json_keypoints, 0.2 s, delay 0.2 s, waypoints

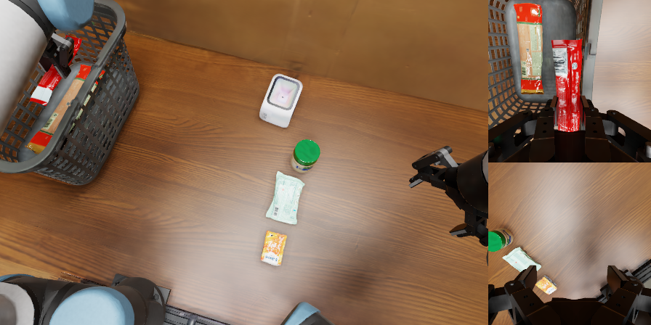R 325 -246 325, -3 1 -100, -67 -74 1, 85. L 404 462 338, -9 7 -99, -2 -100 -7, 25. Camera 141 24 820, 33 9 -94, 26 -97 0
{"right": {"points": [328.3, -247.4, 444.6, 360.4, -207.5, 324.1, 290.1, -285.3, 325.2]}, "left": {"points": [415.2, 453.6, 456.9, 403.6, 439.8, 336.1, 404.7, 484.6, 339.2]}}

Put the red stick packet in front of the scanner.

{"right": {"points": [328.3, -247.3, 444.5, 360.3, -207.5, 324.0, 290.1, -285.3, 325.2]}, "left": {"points": [383.7, 326.7, 437.6, 373.1, 326.8, 317.7, 373.8, 346.8, 319.3]}}
